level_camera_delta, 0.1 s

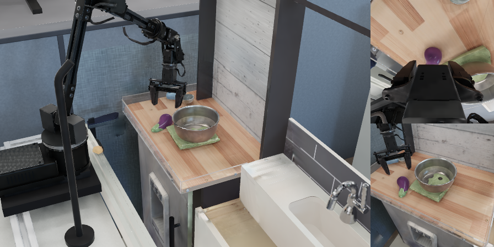R -46 602 1073, -7 95 -29, 97 0 -23, 51. Camera 658, 0 53 85, 100 -1 0

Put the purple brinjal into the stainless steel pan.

R501505499497497500501
